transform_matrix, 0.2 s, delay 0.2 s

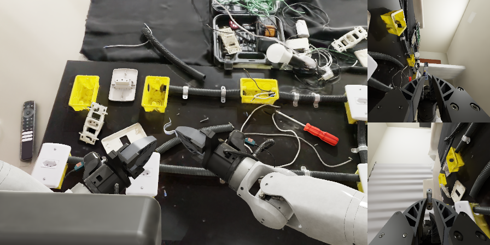R 375 -50 168, 59 80 -9, -6 -6 -100, 12. L 348 9 173, 76 -65 -1, 5 5 100, 26. Camera 29 -79 819, 50 3 -86, 5 -100 0
right matrix: 0.804 -0.056 0.592 0.375 -0.594 -0.065 0.802 -0.050 -0.007 -0.996 -0.085 0.168; gripper: 0.012
left matrix: 0.647 0.050 0.761 0.348 0.759 0.048 -0.649 0.009 -0.069 0.998 -0.007 0.173; gripper: 0.026

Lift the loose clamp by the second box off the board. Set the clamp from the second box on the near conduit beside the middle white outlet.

right matrix: 0.797 -0.057 0.601 0.377 -0.603 -0.056 0.795 -0.049 -0.012 -0.997 -0.079 0.169; gripper: 0.006
left matrix: 0.645 0.053 0.762 0.352 0.761 0.044 -0.647 0.007 -0.068 0.998 -0.012 0.172
